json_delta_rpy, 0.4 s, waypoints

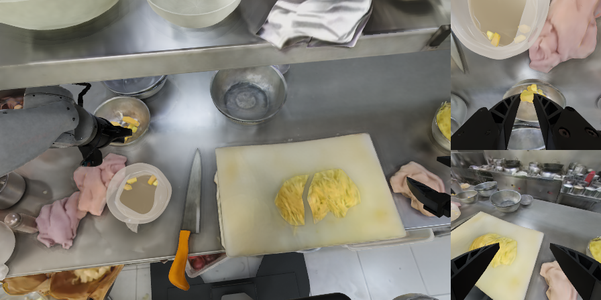R 259 -411 227, 75 32 -58, 40 -92 1, 89. L 481 279 112, 32 -10 -94, 10 99 -7, 30. Camera 110 29 773, 42 -5 -91, -12 -99 0

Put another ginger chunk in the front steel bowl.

{"left": {"position": {"x": 57.3, "y": 19.4, "z": -56.1}, "rotation": {"roll": -1.0, "pitch": -0.4, "yaw": 4.5}, "grip": 0.00}}
